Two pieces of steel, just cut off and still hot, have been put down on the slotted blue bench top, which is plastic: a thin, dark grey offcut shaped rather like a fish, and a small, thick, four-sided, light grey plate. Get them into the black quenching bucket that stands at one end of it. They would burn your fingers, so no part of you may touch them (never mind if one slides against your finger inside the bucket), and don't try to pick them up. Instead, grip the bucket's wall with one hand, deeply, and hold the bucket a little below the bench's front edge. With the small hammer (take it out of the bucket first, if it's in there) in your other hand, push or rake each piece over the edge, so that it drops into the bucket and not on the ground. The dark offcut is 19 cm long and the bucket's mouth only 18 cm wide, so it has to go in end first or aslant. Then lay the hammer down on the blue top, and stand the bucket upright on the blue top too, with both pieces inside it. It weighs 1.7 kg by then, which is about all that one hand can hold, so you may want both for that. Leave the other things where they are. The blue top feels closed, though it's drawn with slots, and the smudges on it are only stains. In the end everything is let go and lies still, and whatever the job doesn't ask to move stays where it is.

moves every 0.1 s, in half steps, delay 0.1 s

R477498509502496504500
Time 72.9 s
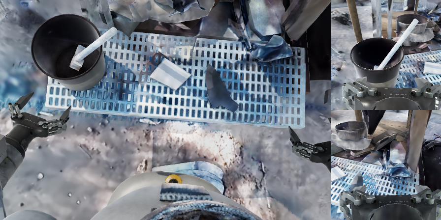C576 R591705295484557580598499520103e579661146 L429705309526556578594503467103e433674164

R454496517507490509500
R419492533512482517500
R398494542515478523500e539518526
R377492550517474526500e547530539
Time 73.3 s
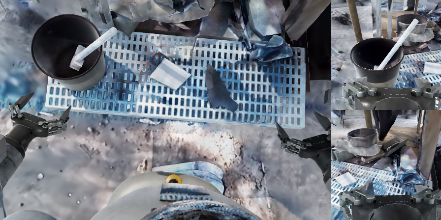C576 R579703300472550582596506529103e581664149 L429705309526556578594503467103e433674164

R369494551517470526500
R363490554517470528500
R365492553517470528500
R365492553517472528500
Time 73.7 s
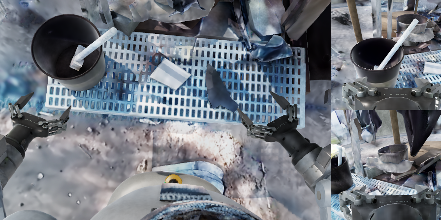C576 R552701310447532579585518549103e588673160 L429705309526556578594503467103e433674164

R369496555517474526500
R371498553515476523492
R375500552512478521492
R379500552512480519486
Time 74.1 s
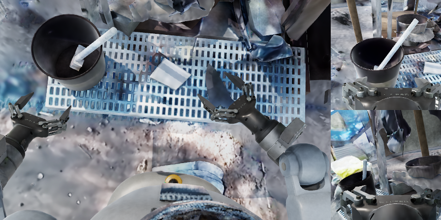C576 R524700321430512570570525567099e586688178 L429705309526556578594503467103e433674164

R381504554510484515490
R383506551508486513483
R385506549508486513488
R387508551508486513482e473530598
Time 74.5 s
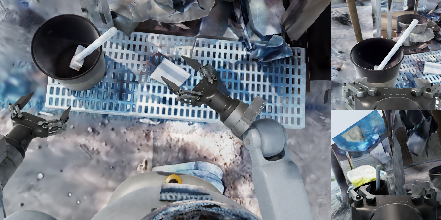C576 R500700331421499562559527576082e578698196 L429705309526556578594503467103e433674164

R385510551508486513487e479522603
R396512546507488509484
R404510541505490509489
R431508530503492506490e492502571
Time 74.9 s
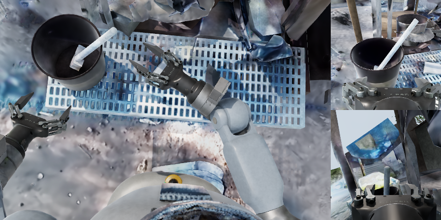C576 R478700341417488554550527582063e572703214 L429705309526556578594503467103e433674164

R452508519502494504495e517496559
R481508508
R492506501
hold
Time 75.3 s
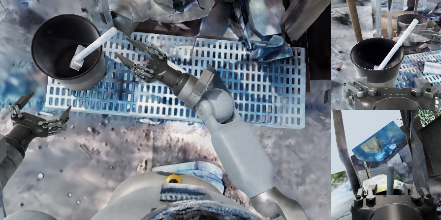C576 R470701344415485551546526585056e571703224 L429705309526556578594503467103e433674164

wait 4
R485498510
R468496520
R453492527498498502494e496496551
R447494530498498500494e501492560
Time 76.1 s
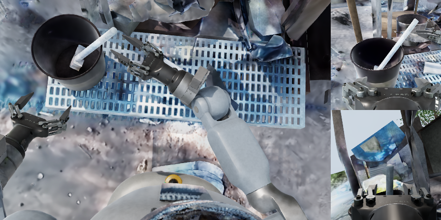C576 R466700347416485551546527584055e569703227 L429705309526556578594503467103e433674164

R447496530500500498492
R447492530500500500495
R456494523500498502495e495490549
R470496519e512486549
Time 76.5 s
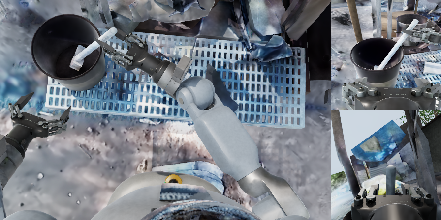C576 R456699353415485551546528584047e566702237 L429705309526556578594503467103e433674164

R485504508500500498460
R494502501500500498460
R500500498500500500466
R500500498500500500482
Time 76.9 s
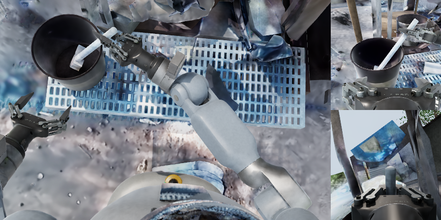C576 R453699355415485551546528584019e568701242 L429705309526556578594503467103e433674164

R500500498500500500482
R500500498500500500482
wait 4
R484488498501500492490
R470478497500500482490
R455464495499498476490e523484540
R451454493501498476490e522478554
